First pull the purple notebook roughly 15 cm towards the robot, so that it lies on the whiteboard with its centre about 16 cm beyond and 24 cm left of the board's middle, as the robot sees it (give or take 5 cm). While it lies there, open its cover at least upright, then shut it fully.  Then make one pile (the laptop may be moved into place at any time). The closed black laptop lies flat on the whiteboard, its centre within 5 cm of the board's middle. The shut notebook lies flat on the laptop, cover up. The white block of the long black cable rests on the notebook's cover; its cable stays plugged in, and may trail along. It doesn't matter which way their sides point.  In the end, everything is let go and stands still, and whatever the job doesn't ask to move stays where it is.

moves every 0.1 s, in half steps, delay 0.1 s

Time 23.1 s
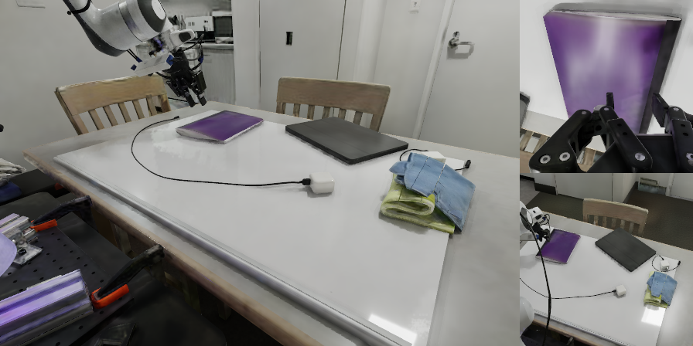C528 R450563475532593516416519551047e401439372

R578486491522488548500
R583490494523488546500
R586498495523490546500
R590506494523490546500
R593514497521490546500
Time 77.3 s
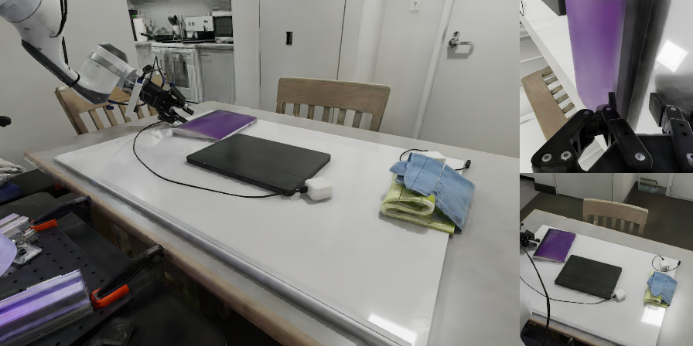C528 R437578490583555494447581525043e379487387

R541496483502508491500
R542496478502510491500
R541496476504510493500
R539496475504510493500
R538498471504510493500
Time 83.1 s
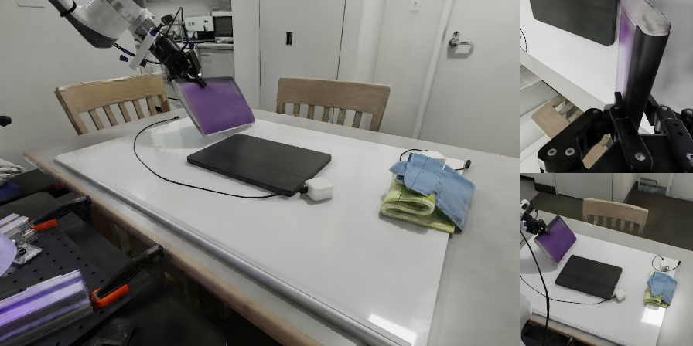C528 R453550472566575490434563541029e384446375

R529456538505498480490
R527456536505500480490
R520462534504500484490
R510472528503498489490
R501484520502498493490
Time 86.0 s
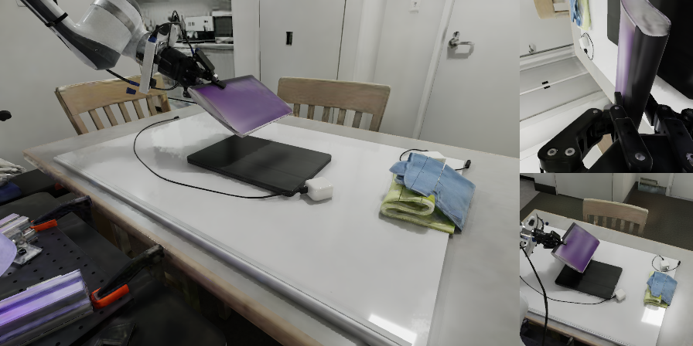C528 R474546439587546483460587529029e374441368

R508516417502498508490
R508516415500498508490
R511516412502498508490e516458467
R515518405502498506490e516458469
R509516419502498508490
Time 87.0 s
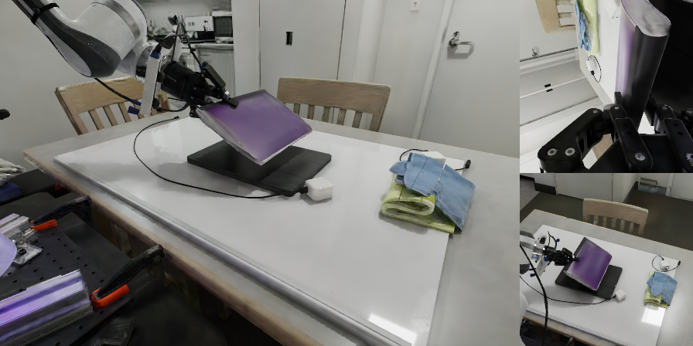C528 R483552411588545484460588527029e374436363

R487568489504498507514
R489578497504500507500
R492578500504500507512
R493578504505500509506
R494574508507502511500
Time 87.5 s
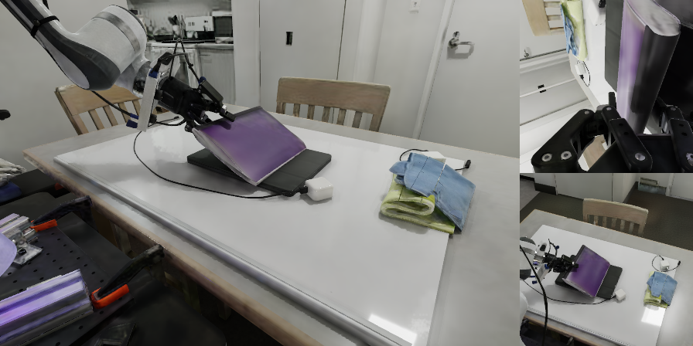C528 R481562410587547486458586527042e373440366

R492572508507502511500
R478560517508504512505
R463548523508504512505
R450532528508504514500
R441520533509504516500
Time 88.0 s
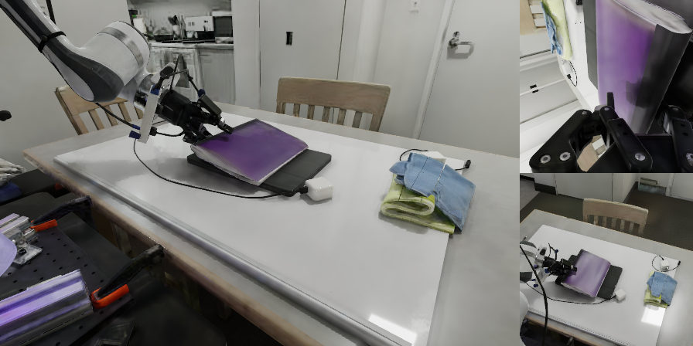C528 R478570413586550488454584529047e373445370

R457498516510512522500
R471476500512518530500
R493456481514526538500
R509440464519530545500
R528448443521534552506
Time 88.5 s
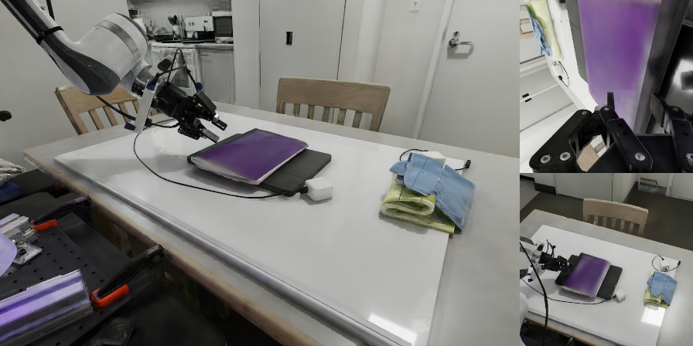C528 R475567418581558488450578539047e377440367

R534460428522534556506
R517482439517524547505
R515498442519520545500
R518510443520520542500
R517518448519518538500
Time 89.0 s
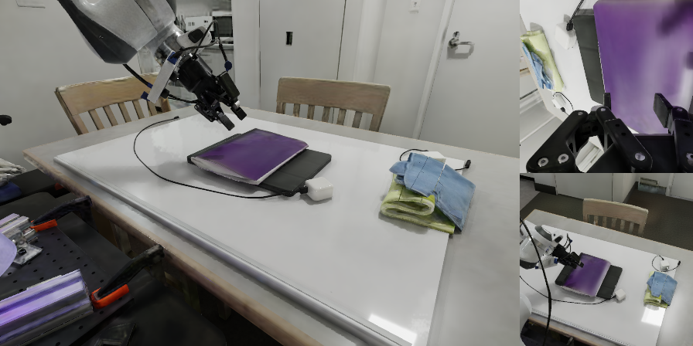C528 R486559408563575481444561556053e396426358

R527520447519518538507
R531518448521520540507
R526514458521518538505
R530510459523518537500
R534508457525518537500
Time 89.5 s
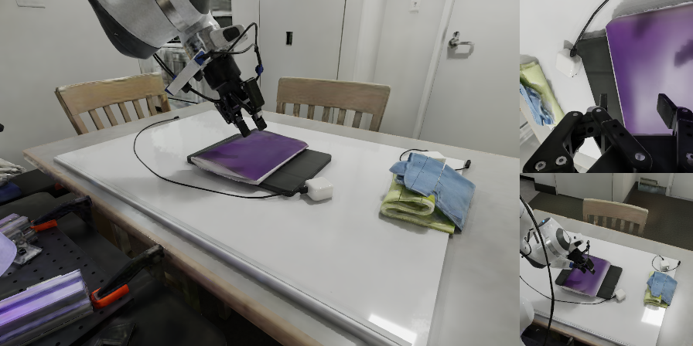C528 R497561397546587480443546568060e410422354

R528506465524516533500
R538504465526518532507
R544502465526520532507
R543502474524516527505
R549504468521516525500
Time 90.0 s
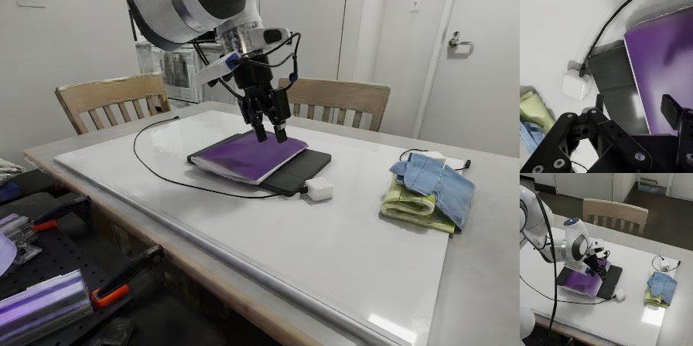C528 R506563387526596485446527580068e423421348

R550506463520516526500
R550510463518516526500
R551512467517516522505
R548518472514512519505
R540524481512510515500
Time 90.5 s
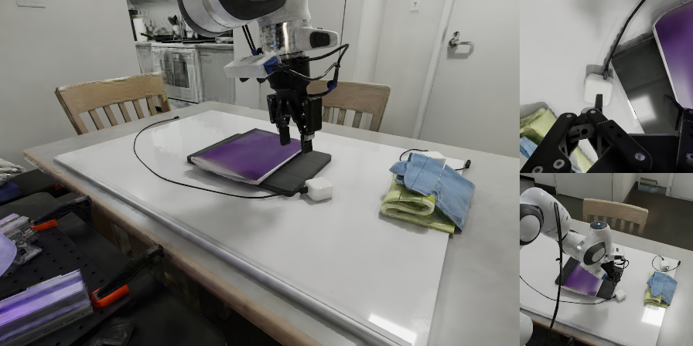C528 R517563378511599493452511587071e433422342

R534526489510508514500
R528526494510506512500
R521522500507504509500
R517520502506504507500
R515518502506504507500
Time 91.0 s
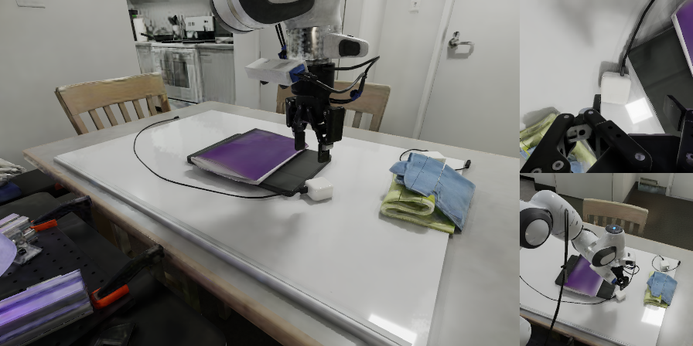C528 R523565373504600496456506589073e439424342

R515516502508504506500
R516516500508504506500
R516516498508506508500
R513516501508504506500
R507514504507504504500
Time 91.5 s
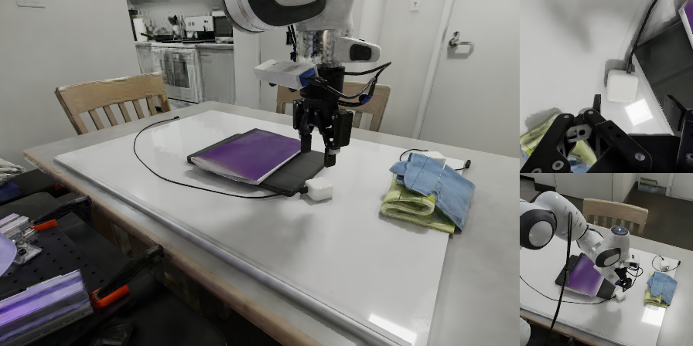C528 R526566371502600497457503590073e441426342

R505514509507502502500
R501512510505502503500
R499512513505502503500
R501510510505502503500
R500510508
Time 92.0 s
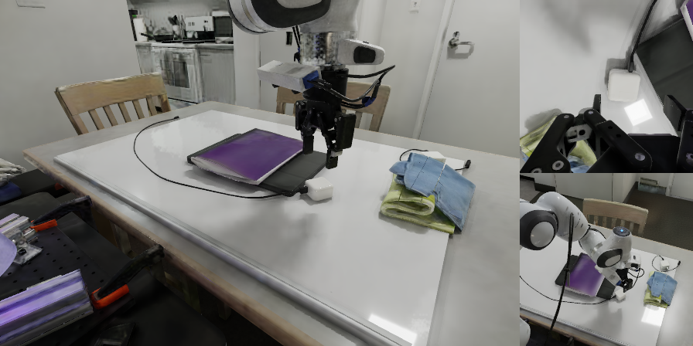C528 R526567372501600498458502591073e442426342

R503506503
R502504501
hold
hold
hold
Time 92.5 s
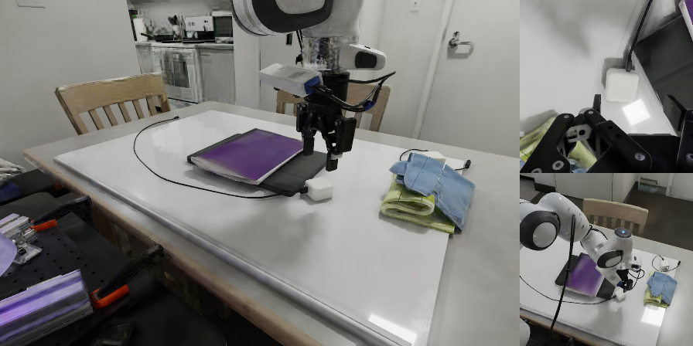C528 R527568372500600499459500591073e443427342

hold
R499516498
R501534496
R503554495
R507566496
R512566497
R512560499
R513540501
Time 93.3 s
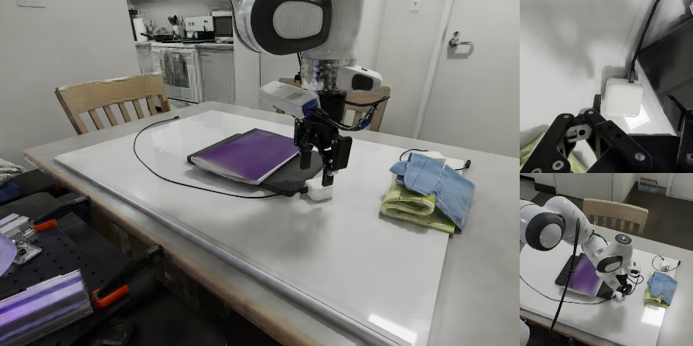C528 R525577372498600499459500591073e447431344

R513520503
R513506503
R511498503
R511498501503500495460
R508498500501500496460
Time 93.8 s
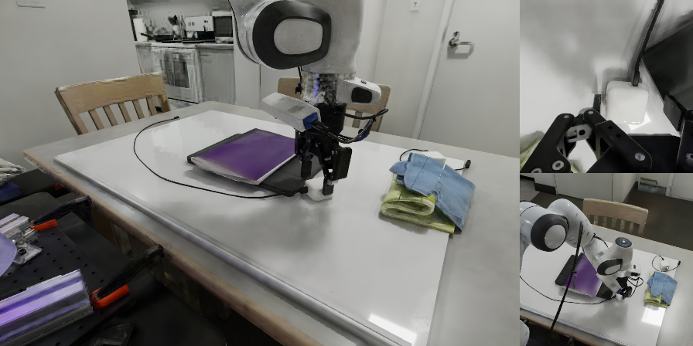C528 R526581372498600499459500591071e449434346

R506500498501500496460
R501500498501500498460
R498500499499500498460
R496500499500500500460
R495480497500500500460
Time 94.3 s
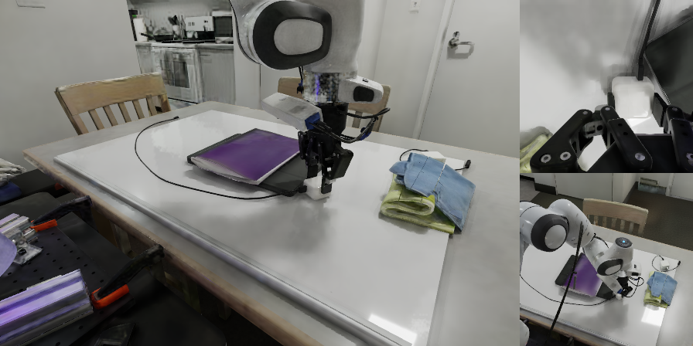C528 R528581372500600500459500591045e449434346

R495460497500500500460
R495430497
R495400497
R490396494
R483402490
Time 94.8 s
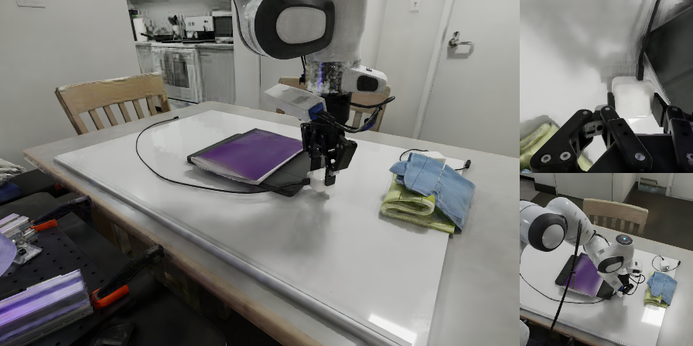C528 R529575373501600501458499591045e447432344

R478432487
R475458486495502504490
R477476484493502504490
R481484484493502504490
R484486486493502504490
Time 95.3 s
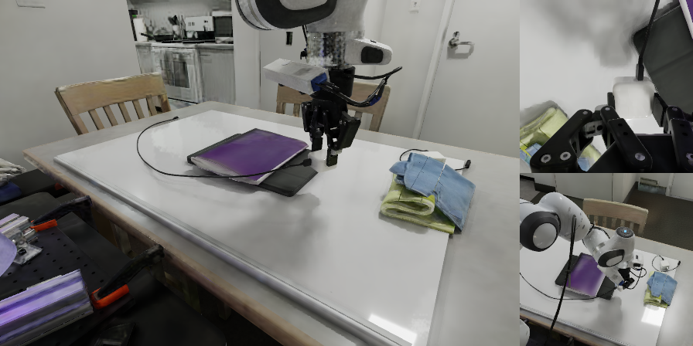C528 R529566374501600503458498591045e443427341

R486484485493502504490
R489484489
R490486494
R493490498
R496496499
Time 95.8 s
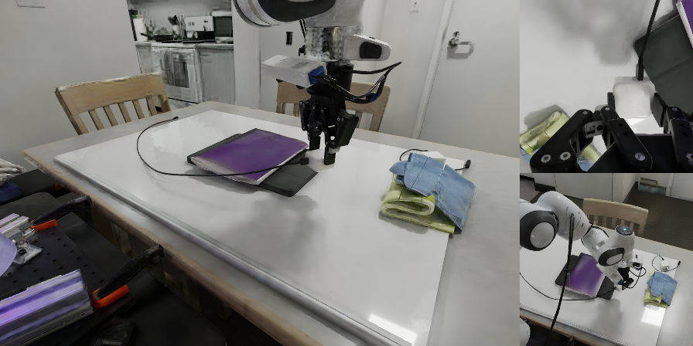C528 R527565372499600500458500591045e442426341

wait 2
R502504499
R504502501
R504502501
R504502501
R504502501
R504502501
R504502501
R504502501
R504502501
R504502501
R504502501
R504502501
R504502501
R492502517499496498490
R480502534499492498490
R462502558499486498490
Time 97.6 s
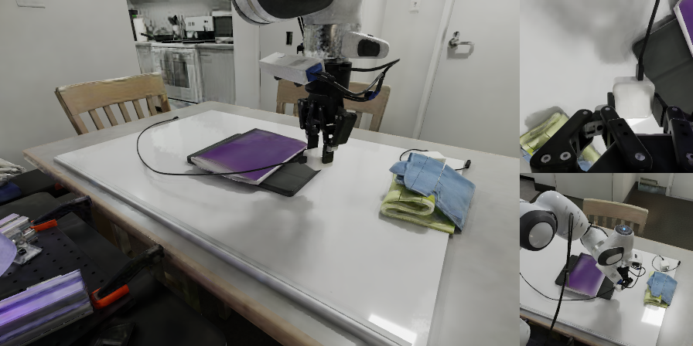C528 R526564372499600499458500591045e441425341

R448502575502484499490
R443500578502484499490
R438500577501484498490
R438498575501484498490
R436498576501482498490
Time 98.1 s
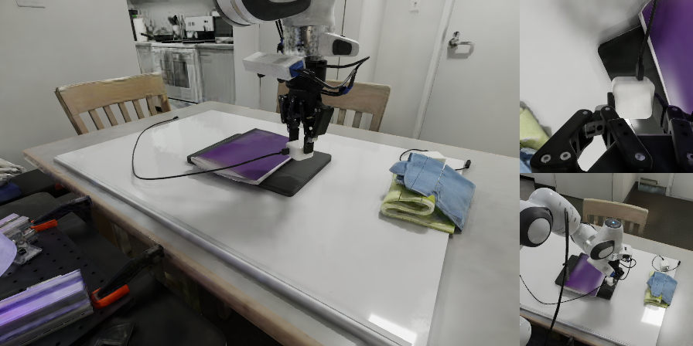C528 R518565386499600499448500585045e438425344

R449496556502488499490
R448496554502488499490
R447494556501486498490
R441494566501484498490
R449492557501488498490
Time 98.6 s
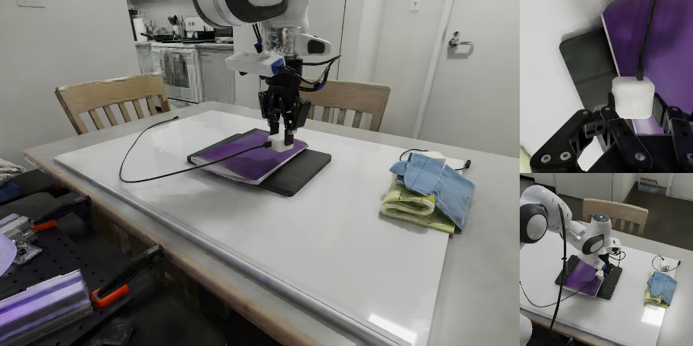C528 R509565398499600499439501579045e435425347

R449492562504488499490
R448490566504486499490
R445490573504484499490
R456492558502488499490
R454496558502488499490
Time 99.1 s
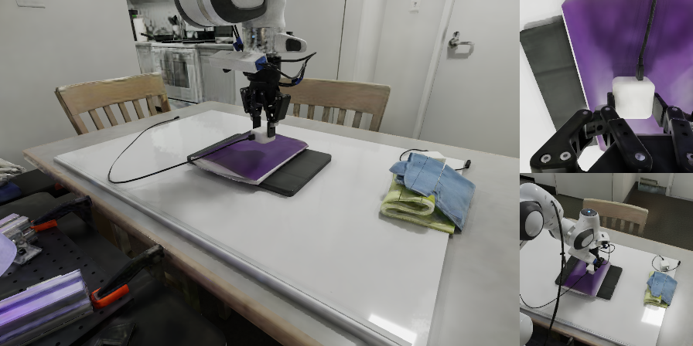C528 R499565410499600499431500573045e431425350

R452502561500486500490
R460514550500490500490
R470526541500494500490
R484536525
R494542514
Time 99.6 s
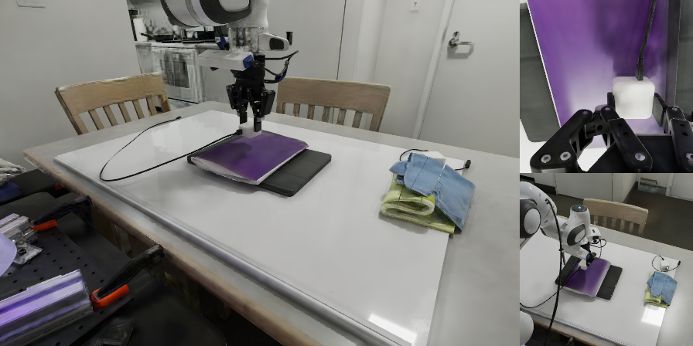C528 R492565418499600500426500567045e429426352

R501534510
R501522510
R499512513
R497506513
R497502513504502499527
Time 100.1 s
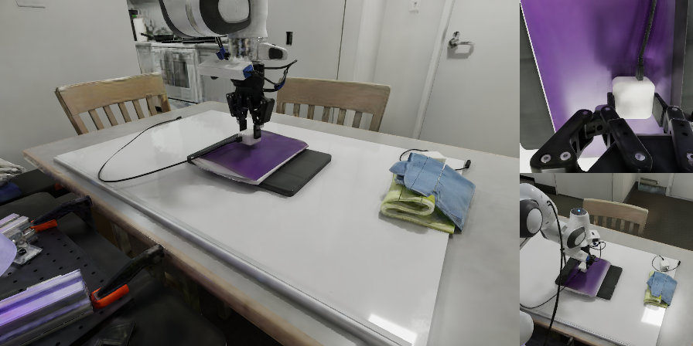C528 R492569418500600498425501567045e430428355

R497502511502502499527
R496502509502502501527
R498504507502502501520
R499482502501502502511
R500462500
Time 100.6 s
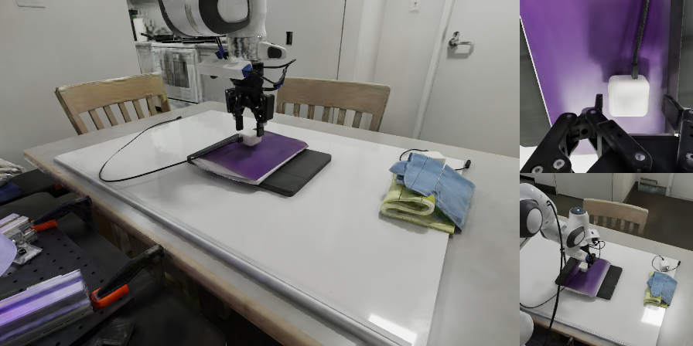C528 R492569420500600499426501567071e430428355

R494422493
R486386481
R475366463
R465358447
R457384443
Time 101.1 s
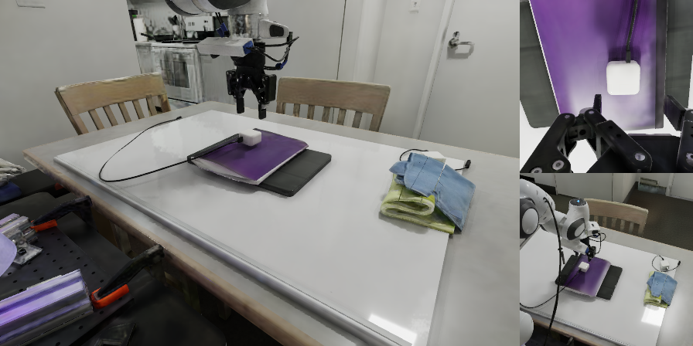C528 R493556421500600501426500568072e427424349

R455414442
R462452452
R470478460
R479494468
R482500472
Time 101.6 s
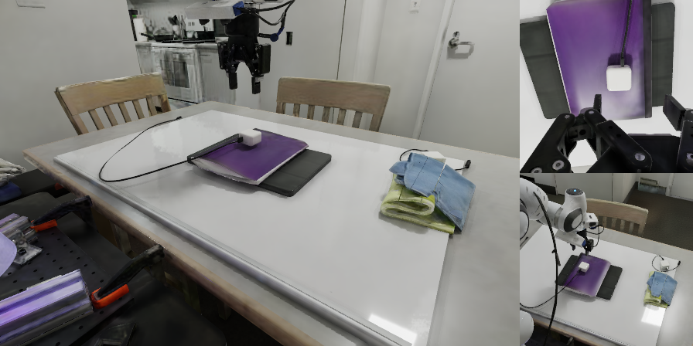C528 R489543417500600502426499568072e422417339

R485498475
R485496477
R486494481
R490492486
R493492491
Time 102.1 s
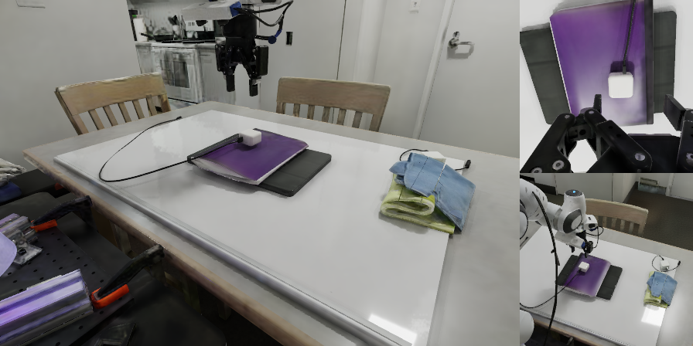C528 R488543415500600500426500568072e422416338

R497496497
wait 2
R502504501
R503502503
R503502503
R503502503
R503502503
R503502503
R503502503
R503502503
R503502503
R503502503
R503502503
R503502503
R503502503
R503502503
R503502503
hold
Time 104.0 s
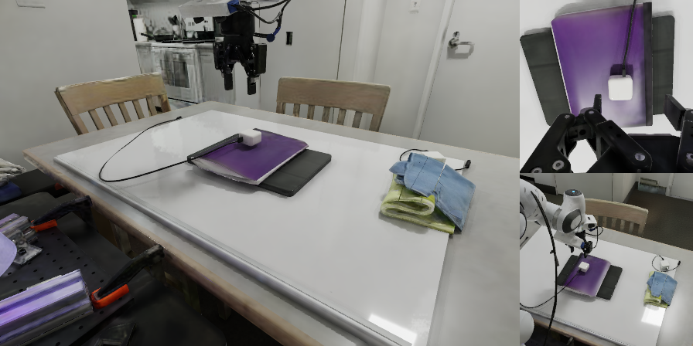C528 R487542414499600499426500567072e421415337

hold
hold
hold
hold
hold
